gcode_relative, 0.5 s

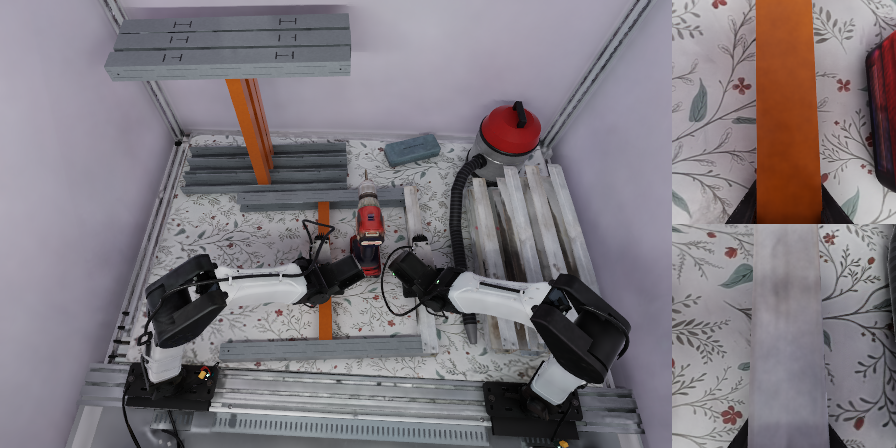R 281 -171 24, 56 -5 -83, 8 -99 11, 33. L 269 70 24, 52 -1 -86, 6 -100 4, 31. Camera -99 15 955, 49 3 -87, 5 -100 -1

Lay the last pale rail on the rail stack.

T1 G91 G1 X0.7 Y-5.0 Z-0.5 A-3.3 B-0.7 C-0.8 S9.6
T2 G91 G1 X-0.3 Y0.2 Z-0.3 A0.3 B-0.3 C-0.2 S8.9
